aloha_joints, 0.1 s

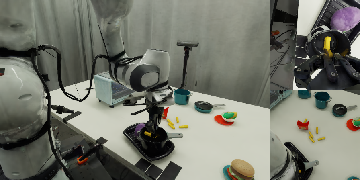R joints -2 6 -1 -155 0 161 63, 408 -21 91, 0 0 -100, 92 40 0, 11. Camera 26 -385 496, 57 73 -37, 79 -61 0
[-0.041, 0.100, -0.010, -2.702, 0.003, 2.818, 1.105, 0.12]

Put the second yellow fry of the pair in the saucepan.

[-0.021, 0.195, -0.025, -2.686, -0.030, 2.896, 1.150, 0.00]
